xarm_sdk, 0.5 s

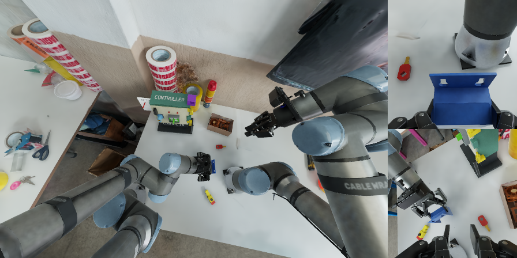R 203 -281 327, -3 55 -84, 76 -53 -37, 33. L 95 -135 85, -9 -63 -77, -99 14 1, 72. Camera 69 6 762, 37 -13 -92, -15 -99 7
right.set_servo_cartesian([202.7, -281.1, 327.3, -156.0, -23.8, 45.1])
right.set_gripper_position(318)
left.set_servo_cartesian([94.9, -135.2, 84.6, 179.4, -39.7, -97.6])
left.set_gripper_position(700)

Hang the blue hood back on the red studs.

right.set_gripper_position(322)
left.set_servo_cartesian([232.1, -58.7, 130.7, 181.0, -34.2, -58.3])
left.set_gripper_position(316)
